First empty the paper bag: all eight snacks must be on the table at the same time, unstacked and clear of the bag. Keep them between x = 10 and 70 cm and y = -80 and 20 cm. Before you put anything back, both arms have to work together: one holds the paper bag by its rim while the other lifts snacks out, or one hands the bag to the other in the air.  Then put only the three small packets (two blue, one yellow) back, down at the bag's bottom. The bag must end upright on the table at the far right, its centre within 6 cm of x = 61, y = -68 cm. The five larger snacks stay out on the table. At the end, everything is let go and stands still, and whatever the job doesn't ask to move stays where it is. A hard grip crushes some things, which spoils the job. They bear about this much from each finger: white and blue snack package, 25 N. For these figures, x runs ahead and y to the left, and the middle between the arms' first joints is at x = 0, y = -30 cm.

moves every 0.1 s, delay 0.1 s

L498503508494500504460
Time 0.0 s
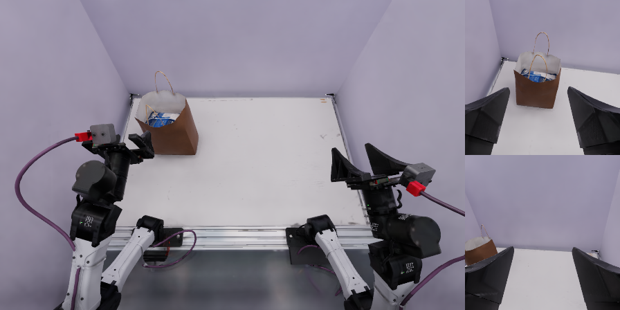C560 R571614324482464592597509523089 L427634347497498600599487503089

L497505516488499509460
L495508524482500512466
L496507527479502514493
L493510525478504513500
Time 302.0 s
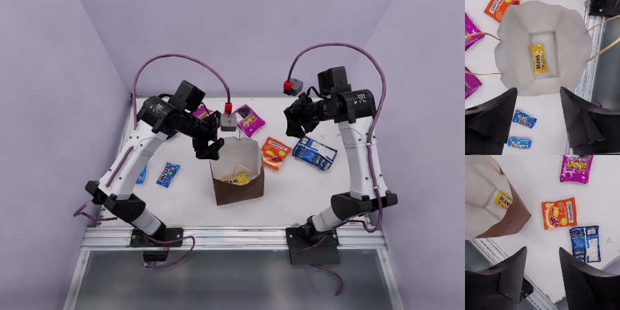C560 R547653366451577541565501576049 L489657348567574505509499400066

hold
hold
R502499499
R502499499
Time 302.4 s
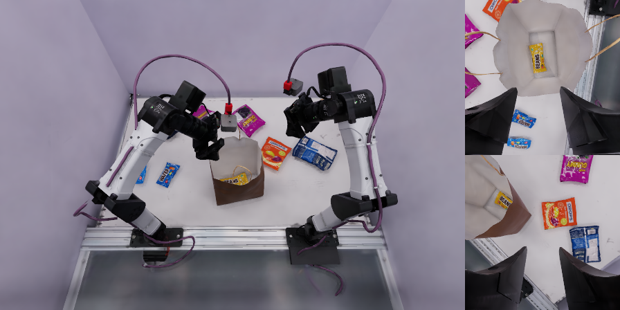C560 R547653366451577541565501576049 L489658348567574505509498400066

hold
hold
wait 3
L506513499499497507500
L512527498498495514500
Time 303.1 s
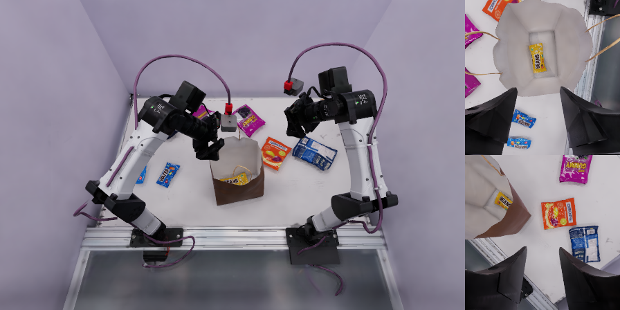C560 R547653366451577542565500576049 L489658347567574505509498400066

L512526498498495514500
L511534504498493517500
L508537508499491519500
L505531508500491516500
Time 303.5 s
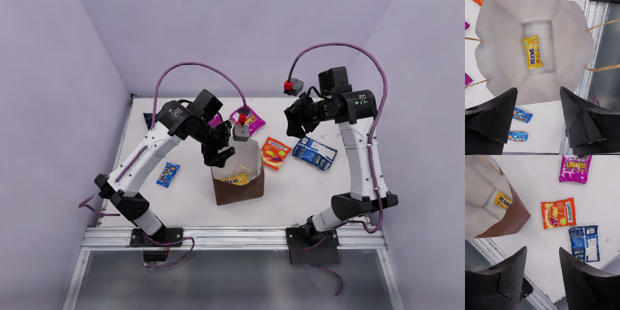C560 R547653366451577542565500576049 L493666345555583502510496401066

L506536506500494516500
L503539508500494516500
L502539508500495515500
L503543507501496513500
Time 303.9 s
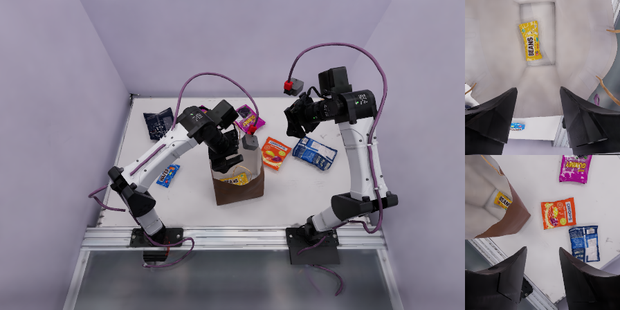C560 R547653366451577542565500576049 L494678344540592501513496401066

L502545506501497511500
L501544505502497509500
L502543506503498504500
L504543507504498500500
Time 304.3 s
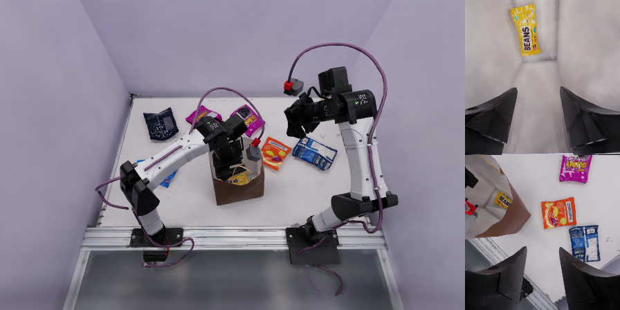C560 R547653366451577541565500576049 L494692343528596499514495401066

L504543507504499498500
L505538508506499496500
L507533510507500495500
L507529510508501495500
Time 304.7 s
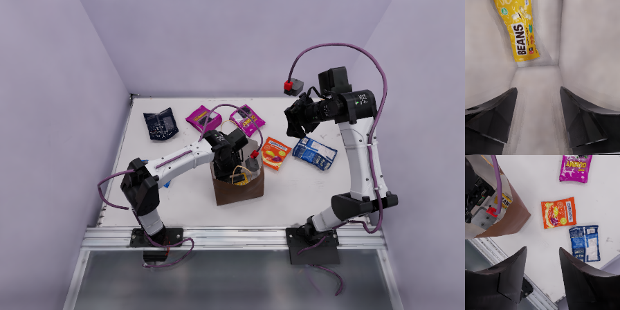C560 R547653366451577541565500576049 L492710342523597496515493401066

L508530509507502496500
L509532508507503498500
L509524508506503498500
L508525509505502499500
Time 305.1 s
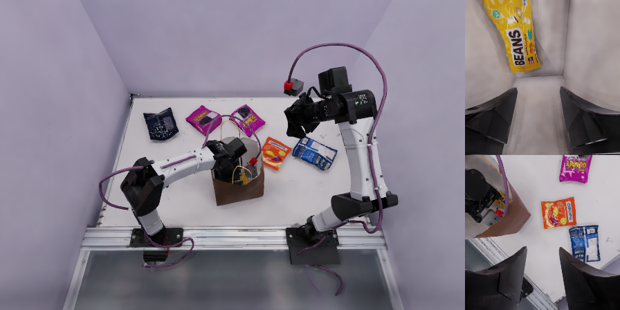C560 R547653366451577541565500576049 L492721342523597498514495401066

L507527510503501501500
L504531510502500502500
L503531509500500503500
L502530508500499503500
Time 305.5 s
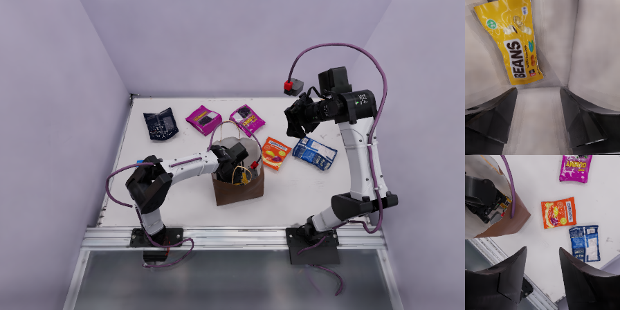C560 R547653366451577541565500576049 L494729342522597499513496401066

L502527509500498502500
L501520508
L500512507
L499507506
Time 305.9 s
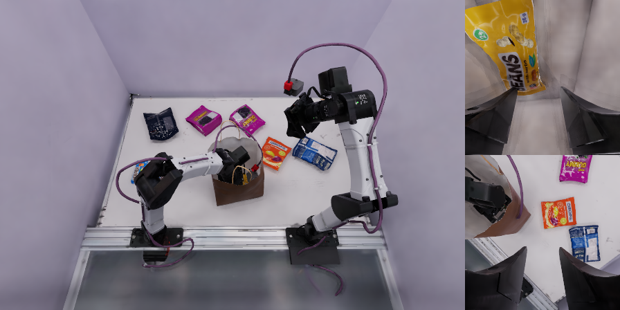C560 R547653366451577541565500576049 L495735343520598498513495401066

L499506503500498501495
L499505500499498501495
L500505497499497501495
L499504494497497501492
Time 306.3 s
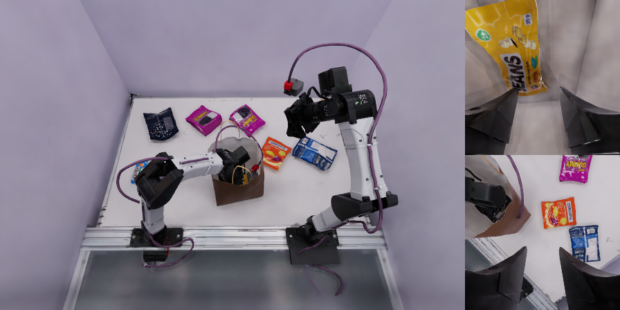C560 R547653366451577541565500576049 L495736344521598499513496401063

L499504494497497501495
L498504494497498501495
L498500495499497501500
L497495497500496501500
